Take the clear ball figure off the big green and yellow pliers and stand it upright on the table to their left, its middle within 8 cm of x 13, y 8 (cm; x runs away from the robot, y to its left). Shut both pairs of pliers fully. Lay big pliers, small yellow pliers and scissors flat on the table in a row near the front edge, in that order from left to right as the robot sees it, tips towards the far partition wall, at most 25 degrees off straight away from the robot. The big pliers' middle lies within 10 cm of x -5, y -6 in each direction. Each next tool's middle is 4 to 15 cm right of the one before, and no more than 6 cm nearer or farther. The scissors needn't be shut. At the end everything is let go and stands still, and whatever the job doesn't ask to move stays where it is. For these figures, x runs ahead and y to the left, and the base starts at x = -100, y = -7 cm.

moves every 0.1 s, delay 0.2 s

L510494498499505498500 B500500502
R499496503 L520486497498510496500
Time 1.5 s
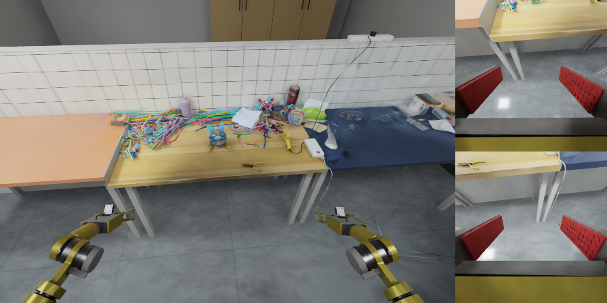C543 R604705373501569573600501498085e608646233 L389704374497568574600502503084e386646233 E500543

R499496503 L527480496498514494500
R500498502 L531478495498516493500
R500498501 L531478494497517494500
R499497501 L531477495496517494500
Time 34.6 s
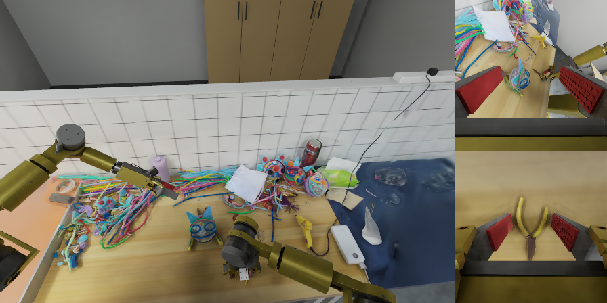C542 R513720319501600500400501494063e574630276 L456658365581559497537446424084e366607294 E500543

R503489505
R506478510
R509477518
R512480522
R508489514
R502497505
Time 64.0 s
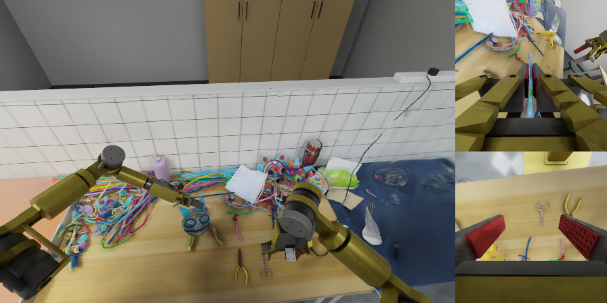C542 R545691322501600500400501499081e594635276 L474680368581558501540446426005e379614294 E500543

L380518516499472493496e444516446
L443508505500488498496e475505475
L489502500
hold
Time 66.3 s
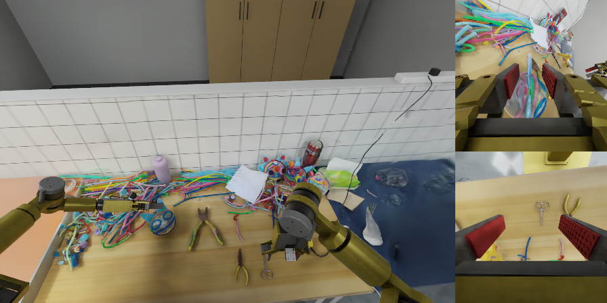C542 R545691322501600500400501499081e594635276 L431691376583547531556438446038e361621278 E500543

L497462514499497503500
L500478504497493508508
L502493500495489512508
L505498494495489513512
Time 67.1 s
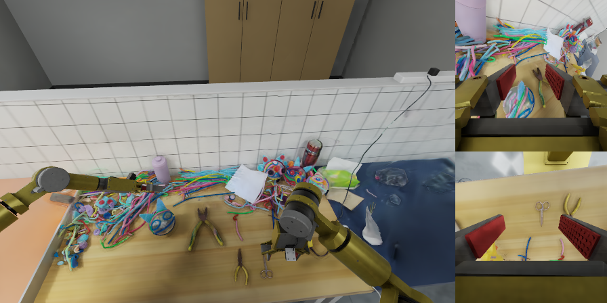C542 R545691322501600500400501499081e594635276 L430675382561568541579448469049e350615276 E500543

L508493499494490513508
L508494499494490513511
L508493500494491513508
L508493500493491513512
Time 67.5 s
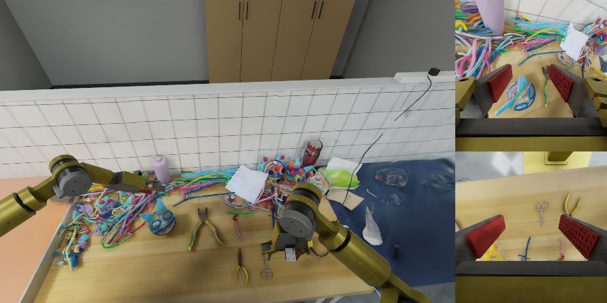C542 R545691322501600500400501499081e594635276 L431674381537583541593464489061e356613283 E500543

L507493500493491513509
L508493500493492513512
L508493499492492513508
L508494499493493512510
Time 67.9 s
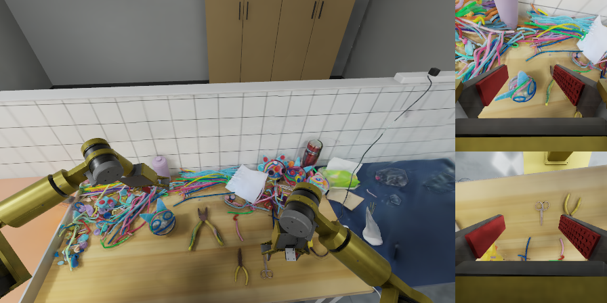C542 R545691322501600500400500499081e594635276 L433673380514593534598483506072e370609296 E500543

L507494500494495510507e544489516
L504496500497497505505e527497507
L505499500
hold
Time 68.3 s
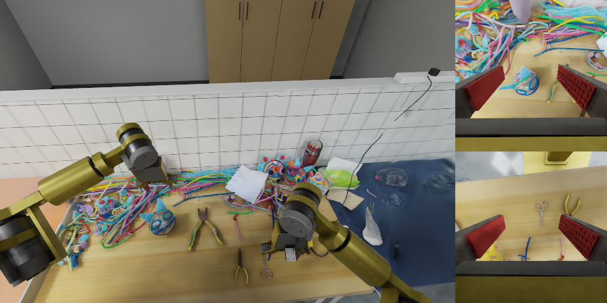C542 R545691322500600500400500499081e594635276 L436671379496597525599500516080e387603305 E500543

hold
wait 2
L504506500e504501500
L516521500499499500500e515506498
L531540498499498500500e529511496
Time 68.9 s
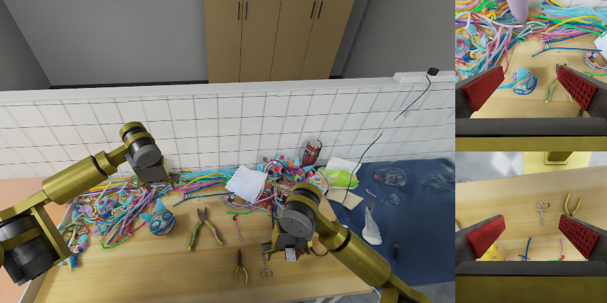C542 R545691322501600500400500499081e594635276 L436671380496597525599500516080e390604305 E500543

L543555493e539515492
L550562487499499500500e545516488
L553563482e549513486
L552557478500502500500e547511484
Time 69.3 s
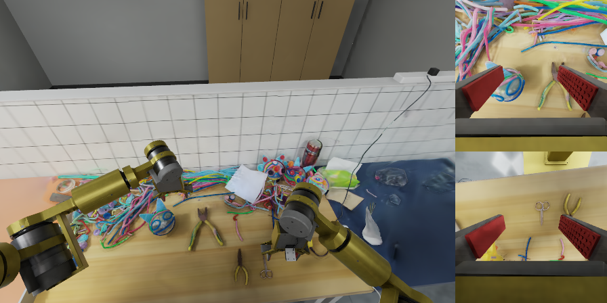C542 R545691322500600500400500499081e594635276 L450689379495597525598500519080e401608302 E500543

L546548476500503500500e540508484
L537535479500503500500e532504487
L522520486e520502492
L509507494e507501496
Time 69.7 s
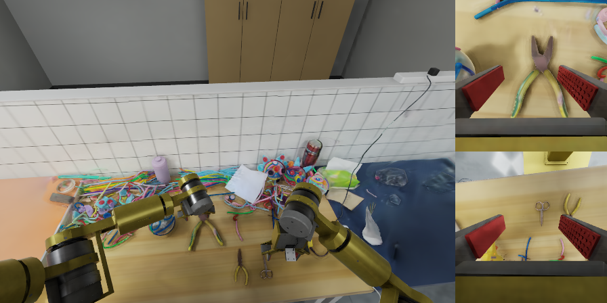C542 R545691322500600500400500499081e594635276 L469711371496597525598500517080e419612297 E500543

L502501499
hold
hold
hold
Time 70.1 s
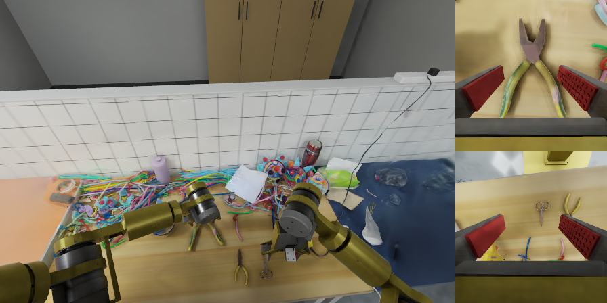C542 R545691322500600500400500499081e594635276 L473715369496597525599500516080e423612295 E500543

L501506501
L503511501501499500500
L502507500
L500503500
L500502500500500500460e504503495
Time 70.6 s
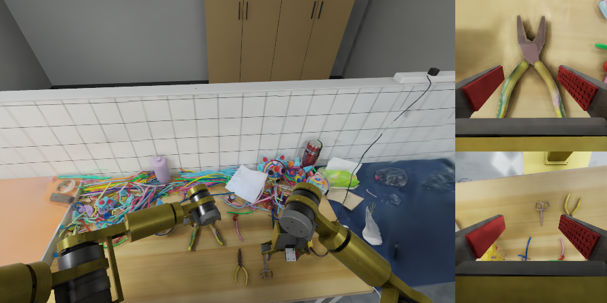C542 R545691322500600500400500499081e594635276 L474717369496597526599500517080e425612295 E500543

L500501500500500500460e504503495
L501501498500500500460
L500500499500500500460
L500500499500500500463
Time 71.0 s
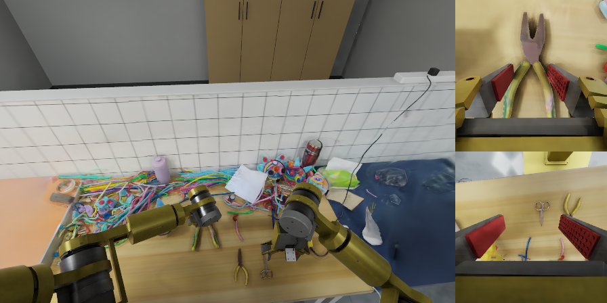C542 R545691322500600500400500499081e594635276 L474718369496596526598500517046e426613294 E500543

L500500500500500500463
L500500500500500500463
L500490500
L500480500
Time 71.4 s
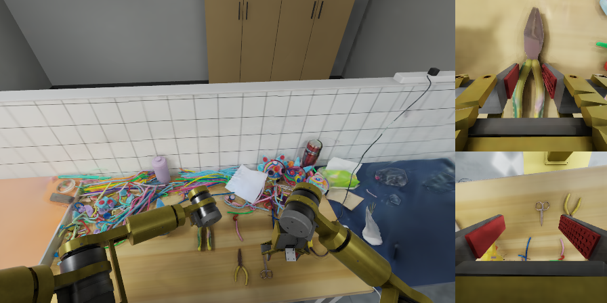C542 R545691322500600500400500499081e594635276 L474718369496596526599500517037e426613293 E500543

L505474488
L507472475
L505485482
L502497495
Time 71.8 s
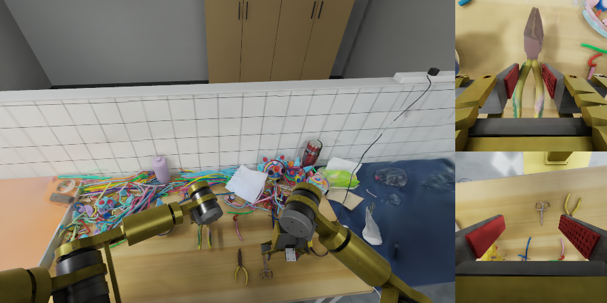C542 R545691322501600500400501499081e594635276 L476709365496596526599500517037e423615293 E500543

hold
hold
hold
L503504491500501500490e501505495
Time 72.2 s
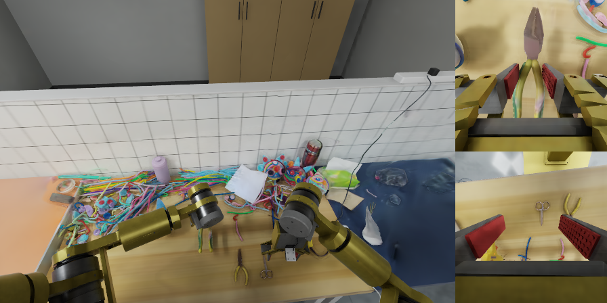C542 R545691322501600500400501499081e594635276 L477706362496596526599499517037e422619290 E500543

L510513466499503501490e502519479
L518520438499504501490e504532462
L522519424499504500490e503537450
L521513428499503499490e503531451
L514506450e502519466
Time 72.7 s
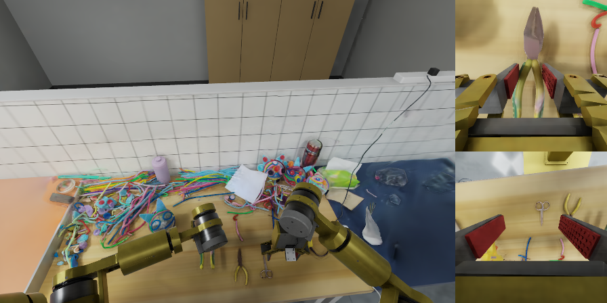C542 R545691322501600500400501499081e594635276 L481712345495596526599501513037e422626281 E500543

L506502479e501508485
L502500496
hold
hold
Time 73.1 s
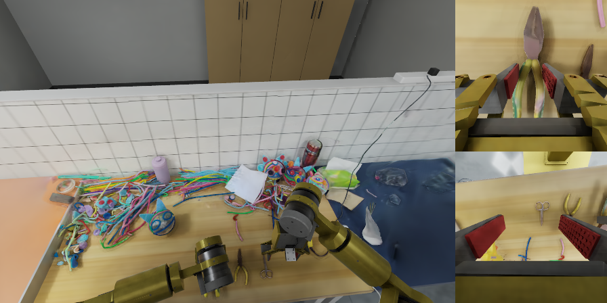C542 R545691322501600500400501499081e594635276 L485714329497597525599501511037e423634269 E500543

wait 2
L500505499
L499509499
L499507499
L500505499e505504488
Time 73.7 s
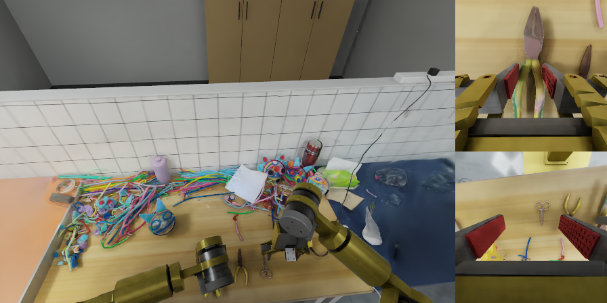C542 R545691322501600500400501499081e594635276 L486715329497597526599500511037e423634268 E500543

L500502500500500500520e505504489
L501501498500500499520
L500500500500500500519
L500500499500500500509
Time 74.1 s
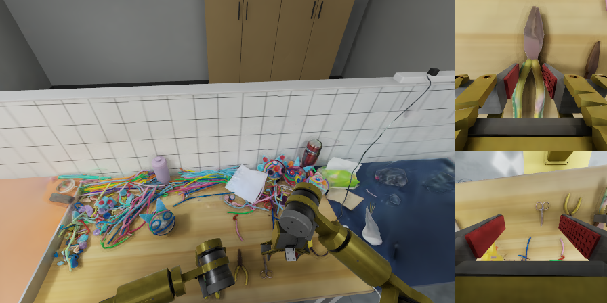C542 R545691322501600500400501499081e594635276 L486717328497597526599500511042e424635266 E500543

hold
hold
hold
L499488500
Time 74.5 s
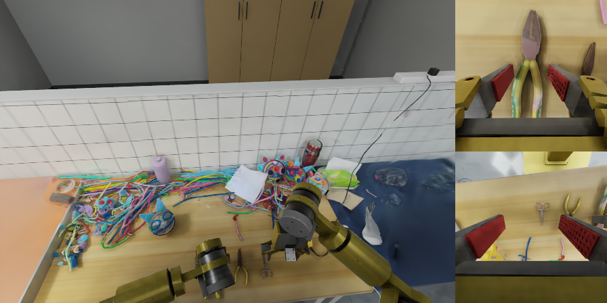C542 R545691322501600500400501499081e594635276 L486717329497597526599500511055e424635265 E500543

L499475500
L493466501500500500510
L486461501500500500510
L482460501500500499519
